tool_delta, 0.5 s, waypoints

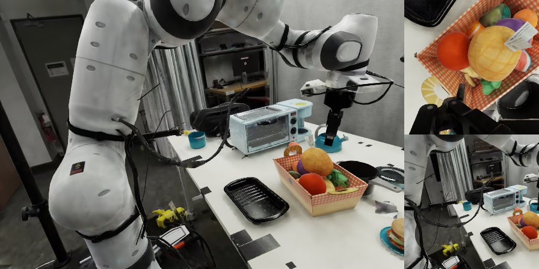R 359 302 619, -14 99 10, 54 -1 84, 87. Camera 521, -6 33 94, 99 17 0

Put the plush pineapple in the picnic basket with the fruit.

R502497496501499501500
